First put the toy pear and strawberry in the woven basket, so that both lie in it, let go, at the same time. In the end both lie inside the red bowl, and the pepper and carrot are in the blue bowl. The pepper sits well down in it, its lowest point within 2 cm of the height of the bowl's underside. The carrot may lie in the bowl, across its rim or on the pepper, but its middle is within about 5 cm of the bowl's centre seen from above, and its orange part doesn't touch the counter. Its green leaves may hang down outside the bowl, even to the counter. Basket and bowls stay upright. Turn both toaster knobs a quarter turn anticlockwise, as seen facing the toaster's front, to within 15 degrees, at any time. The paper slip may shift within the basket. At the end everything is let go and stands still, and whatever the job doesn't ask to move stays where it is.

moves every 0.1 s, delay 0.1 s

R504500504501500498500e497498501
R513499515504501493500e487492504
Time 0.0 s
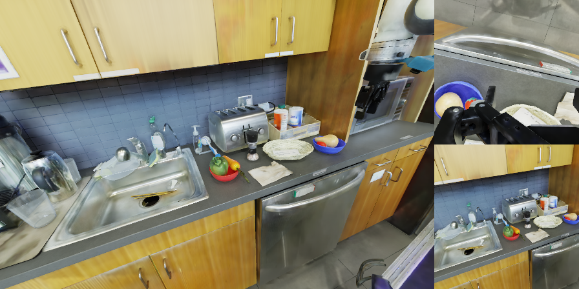C526 R618552387494600504415497447086e669448281

R527497532508502486500e472484511
R541495551513502478500e455475520
R549495567516501472500e438469534
R548498576516497468500e427467550
R541507581514493467500e423470568
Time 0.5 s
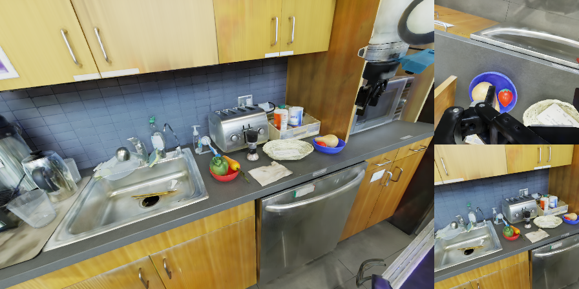C526 R629550399512598518417520448086e660444285

R528520582511488469500e424477584
R513537578507484473500e432487596
R498553571503481480500e443498603
R486567561499480487500e457509603
R478573549497480493500e471517596
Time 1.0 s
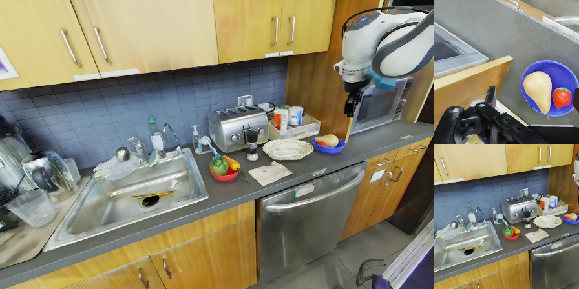C526 R636558424539585536440553440086e637437308

R475571537496482498500e483521584
R476560527496486501500e492521568
R481542520498490503500e498517547
R488522516500494503500e500511528
R494507513501497502500
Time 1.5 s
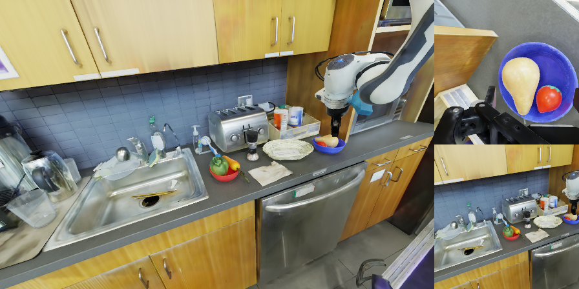C526 R629581432535586538456550426086e630442333

R496499510
R497496509
R497496507
R497497506
R498498505
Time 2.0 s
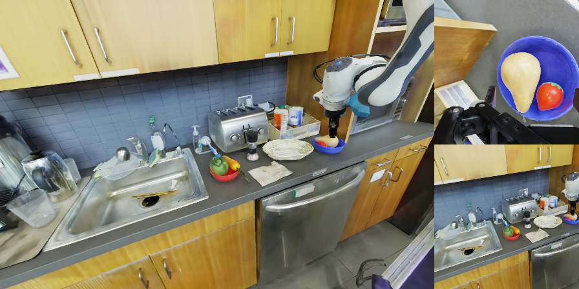C526 R628582434533586538456550425086e630444336

R500499503
hold
hold
hold
hold
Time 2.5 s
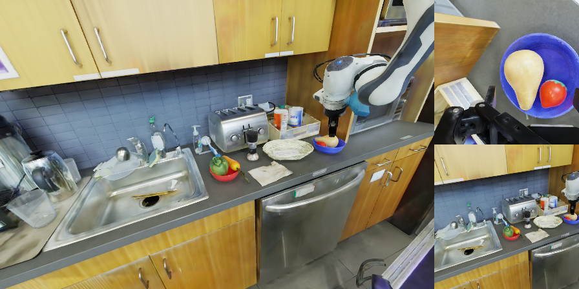C526 R628582435533586539457551425086e630444336

hold
hold
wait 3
R504509506499498500500
R508519511498495499500
R512528515497493499500
